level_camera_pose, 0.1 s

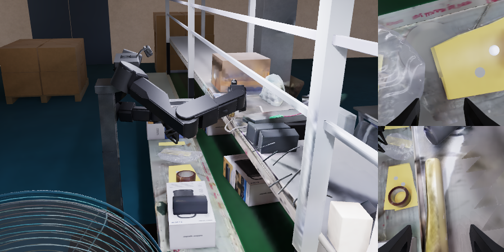R 206 529 1670, 0 71 71, 100 0 -1, 58. L -73 846 2060, 40 92 -5, -12 -1 -99, 43. Camera 1011, 0 34 94, 100 0 0
R551632668500571571600500499058 L482712765540592495488499401043

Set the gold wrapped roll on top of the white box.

R550633670499570571600500501055 L482712765540592495488499401045
